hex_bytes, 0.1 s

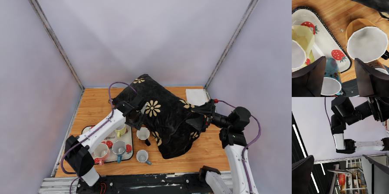R 216 521 303, -90 0 43, -8 98 -18, 79. L -60 725 344, 14 95 29, 90 0 -43, 50. Camera 891, 1 79 62, 100 -1 0

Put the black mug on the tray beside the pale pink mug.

8008008008008008000DE7FD80B8077FC803809685
